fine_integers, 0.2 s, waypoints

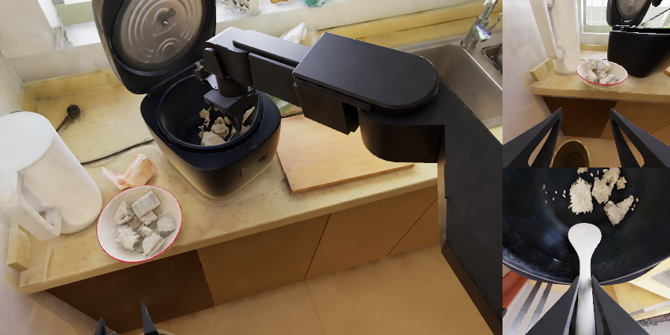R 597 -41 200, -16 -8 -98, 52 -86 -1, 16. L 307 253 89, 97 7 -24, 7 -100 0, 70. Camera 113 71 773, 54 -15 -83, -27 -96 0
59655,-4140,20049,29778,8307,-2787,1636,30681,25263,8947,-24385,-820,-19066,7044

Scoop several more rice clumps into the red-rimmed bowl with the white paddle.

60099,-3564,18939,29778,8397,-2525,0,30727,25324,8948,-24389,-790,-19076,7042
